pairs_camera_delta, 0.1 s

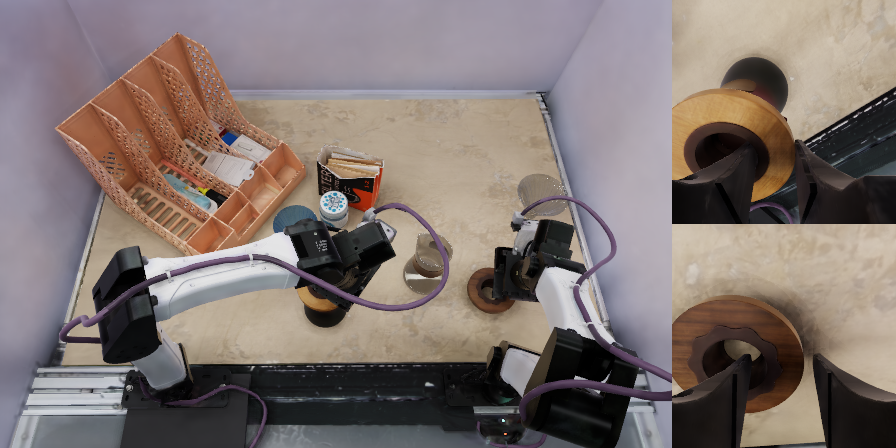R 362 141 996, 3 10 99, 99 9 -4, 51. L 7 126 871, 20 19 96, 80 54 -27, 32. Camera 966, 0 -48 -88

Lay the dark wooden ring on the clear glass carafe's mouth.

R: position x=+1 y=-2 z=+0 rotation rx=+0.5 ry=+0.4 rz=-0.2 grip=-5 | L: position x=+7 y=-4 z=+1 rotation rx=+0.9 ry=+1.2 rz=-1.1 grip=-32
